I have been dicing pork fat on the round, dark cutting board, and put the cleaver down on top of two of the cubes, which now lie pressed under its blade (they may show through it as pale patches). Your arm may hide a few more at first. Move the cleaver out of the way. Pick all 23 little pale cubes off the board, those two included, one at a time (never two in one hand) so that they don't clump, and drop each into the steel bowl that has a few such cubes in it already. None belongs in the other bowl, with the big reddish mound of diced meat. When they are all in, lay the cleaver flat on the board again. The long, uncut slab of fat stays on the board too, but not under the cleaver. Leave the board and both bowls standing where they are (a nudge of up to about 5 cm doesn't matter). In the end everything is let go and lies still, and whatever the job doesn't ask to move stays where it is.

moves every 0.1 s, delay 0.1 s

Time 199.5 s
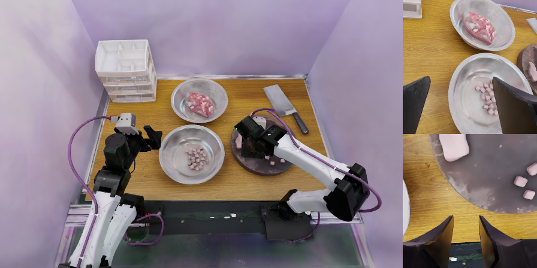C561 R559711349506591541599499489033 L456678356527524593594474479086

R542517499497512500500
R540519499497511500500
R537519500498510501500
R533520501499509502500
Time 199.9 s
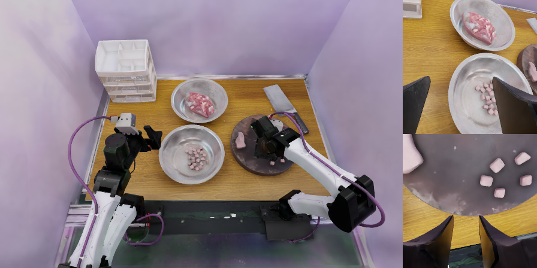C561 R575715348515592537596496472033 L456678356527524593594474479086

R530521502499507503500
R519516503500504503500
R513517504500500503500
R509518505500497503500
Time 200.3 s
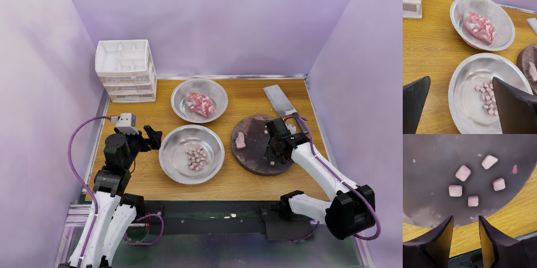C561 R586720347519592535592495462034 L456678356527524593594474479086

R510520504500497503500
R508517504500497503500
R501514505501496504500
R497513505502496504500
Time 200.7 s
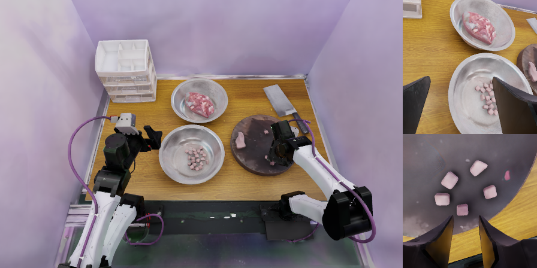C561 R590725346519592533592495461033 L456678356527524593594474479086

R495514505501497503500
R495514504501498503500
R495513505501498503500
R496515503500498503500
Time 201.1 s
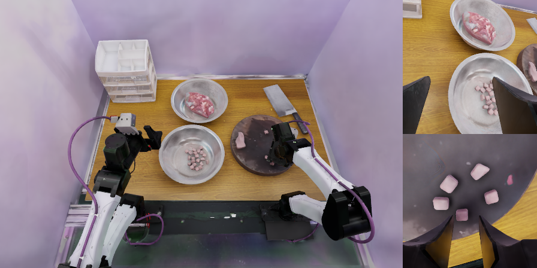C561 R590728347518592535593496463034 L456678356527524593594474479086

R496514502500498503500
R496511502499499503500
R496508503499499503500
R496507503
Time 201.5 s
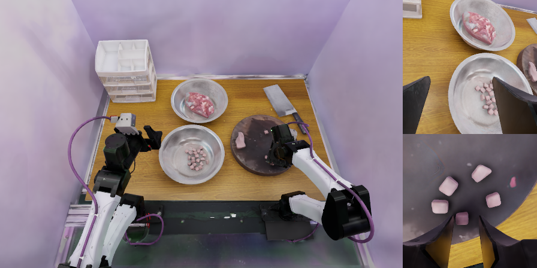C561 R590730347518592536593496463033 L456678356527524593594474479086

R496506502
R496506502
R497505501
R498504500
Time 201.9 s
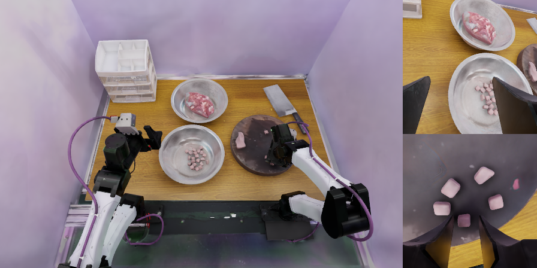C561 R590730348517592535593497463033 L456678356527524593594474479086

R499502500
hold
hold
R500501500500500500467
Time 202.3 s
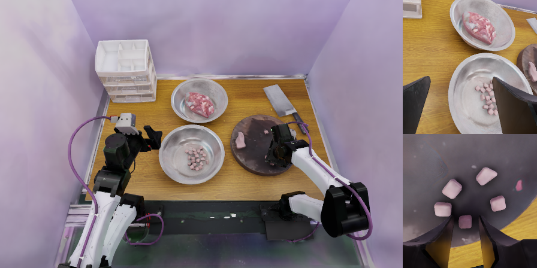C561 R589731348515592535593498464033 L456678356527524593594474479086

R500501500500500500467
R499501499500500500479
R499501499500500500492
R499501499500500500492
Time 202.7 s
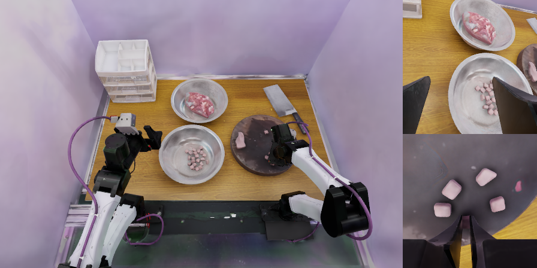C561 R589731348516592535593498464009 L456678356527524593594474479086

R499501499500500500492
R497493500500498500492
R494485500500495500492
R485472502500492500492
R476460505501490500492
R467455509502490500492
R464459508501491500492
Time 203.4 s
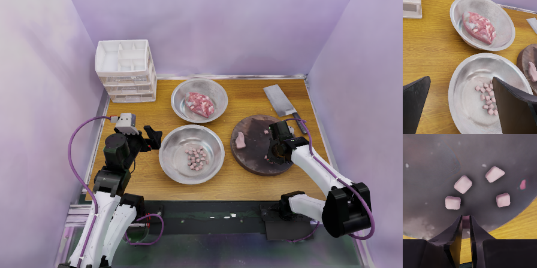C561 R587727349514592536595498469009 L456678356527524593594474479086

R464469504499493499492
R466475503499495498492
R465476505500495498492
R465477507501496498492
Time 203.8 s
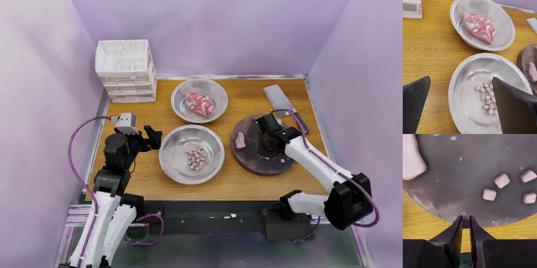C561 R572718353506592538599500484009 L456678356527524593594474479086

R464478509502496498492
R463479510503496498492
R462481510503496498492
R462482511503496498492
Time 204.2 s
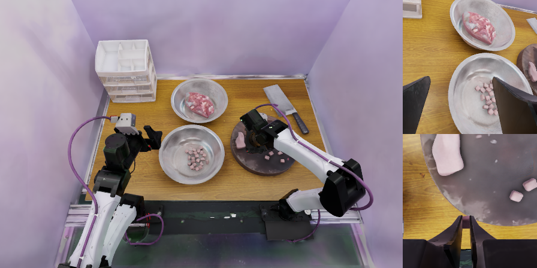C561 R559714355503593537600500493009 L456678356527524593594474479086

R461484511504496498492
R461486511504495498492
R460487511504495498492
R460488512504495499492
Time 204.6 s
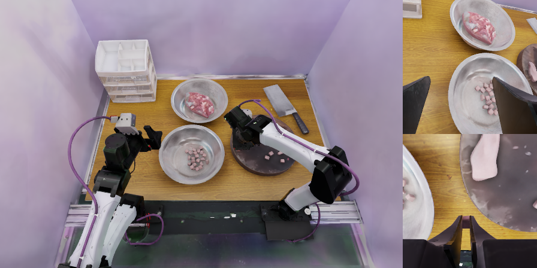C561 R546713358500593538600500502009 L456678356527524593594474479086

R459489513504495499492
R459491512504495499492
R458492512504494499492
R458494512505494499492
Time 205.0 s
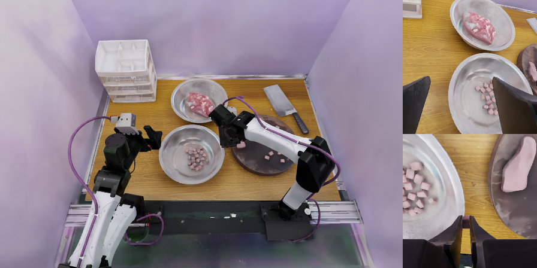C561 R532714362497593538600499510009 L456678356527524593594474479086

R458496512505493499492
R457497512505493500492
R456499513506492500492
R456501514506491501492
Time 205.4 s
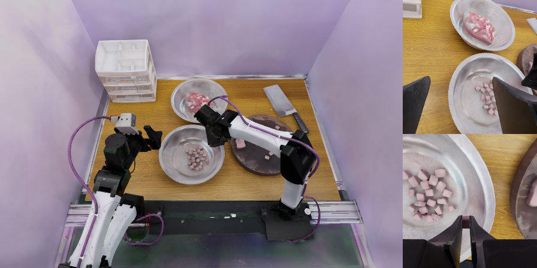C561 R520717364495593537599499517009 L456678356527524593594474479086

R456504513506491501492
R456506513506491501492
R467500510505493501492
R470501508505493502492
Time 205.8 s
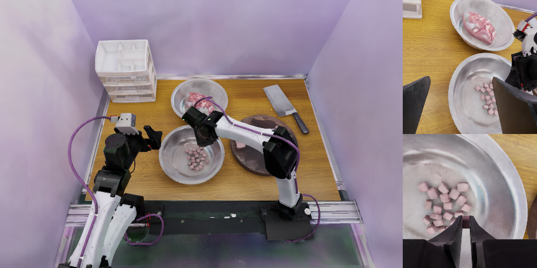C561 R508723368492592537597498525009 L456678356527524593594474479086

R474500507505494502492
R472500507505494503492
R475498505504495503492
R478498504504495503492
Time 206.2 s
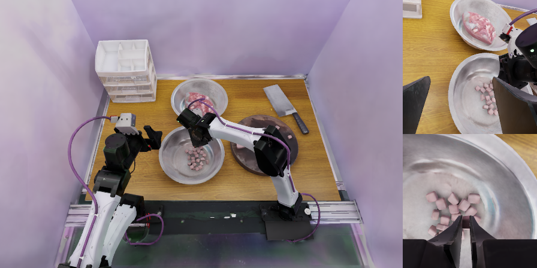C561 R504727369491592538596497529009 L456678356527524593594474479086

R480496503504495503492
R479496504504495503492
R480496503504496503492
R480496502503496503492
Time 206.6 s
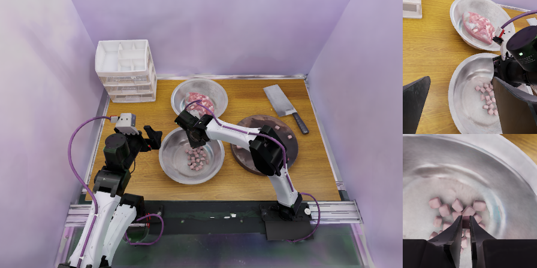C561 R501731370490592538594497533009 L456678356527524593594474479086

R481495502503496503492
R481494502503496503492
R482494502503496503492
R484492501503497503492
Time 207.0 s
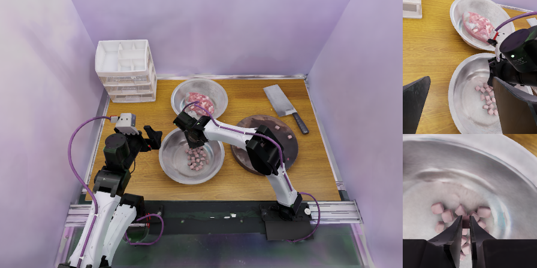C561 R499733371489592538594497535009 L456678356527524593594474479086

R485490500503497503492
R486488500504498503492
R487488500503498503492
R487488500503498503492
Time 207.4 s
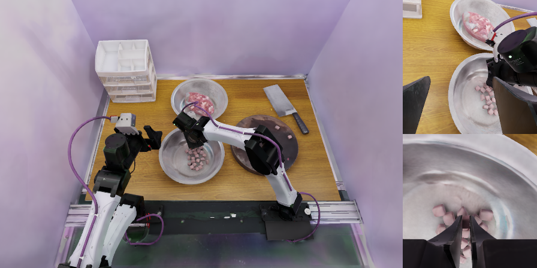C561 R498734371488592538593497536009 L456678356527524593594474479086

R488488500503498502492
R490489500503499502492
R493492500
R499497501
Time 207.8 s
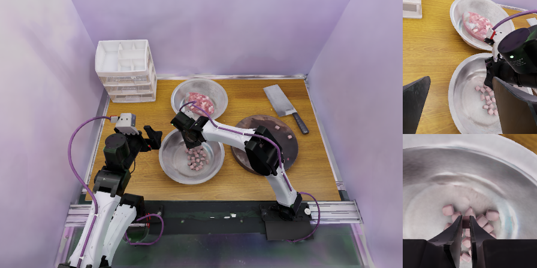C561 R495732371485591540593499538009 L456678356527524593594474479086

R502498502
R503498503
R503499503
R503499502
R502499502
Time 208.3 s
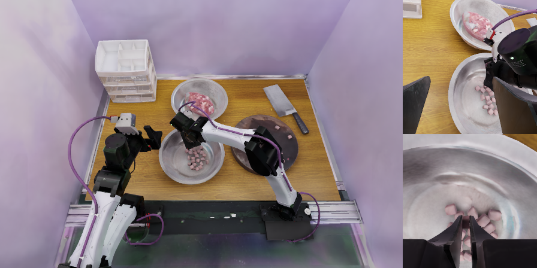C561 R494731370485590540593499538009 L456678356527524593594474479086

R502499501
R502499501
hold
hold
